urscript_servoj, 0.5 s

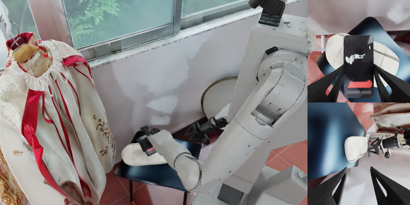R joints 17 -35 41 95 73 -4 -1, 335 -84 170, 69 52 -51, 40 32 86, 60. L joints 19 26 -56 -71 42 38 -10, 547 62 125, 40 -24 -89, -52 -85 -1, 72. Camera 78 891 1301, 35 -67 -66, -89 -46 0
servoj([0.3039, -0.6175, 0.7108, 1.6524, 1.2820, -0.0727, -0.0176]) # right
rq_move(85) # right
servoj([0.3387, 0.4467, -0.9688, -1.2442, 0.7402, 0.6591, -0.1715]) # left
rq_move(51) # left

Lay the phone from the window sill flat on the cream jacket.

rq_move(84) # right
servoj([0.3585, 0.4079, -1.0043, -1.1298, 0.7206, 0.6081, -0.1252]) # left
rq_move(80) # left
